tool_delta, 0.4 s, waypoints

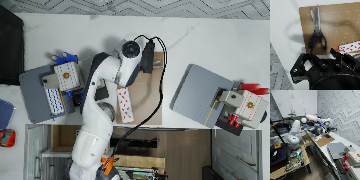R -16 1065 170, -1 100 0, -11 0 -99, 77. Camera 1147, 0 100 3, 100 0 0

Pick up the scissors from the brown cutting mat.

R503487542501500496501
